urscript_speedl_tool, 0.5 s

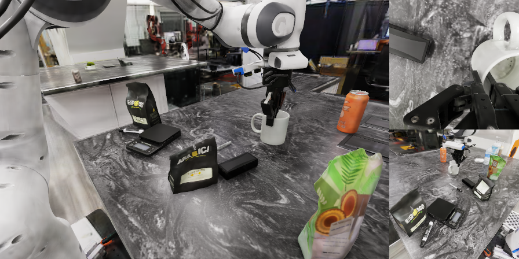R 227 271 566, 0 100 -1, 66 1 75, 7. Camera 390, -2 45 89, 100 5 0

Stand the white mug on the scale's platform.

speedl(in_tool([0.247, -0.122, -0.006, 0.00, 0.00, 0.00]), a=5)
rq_move(254)
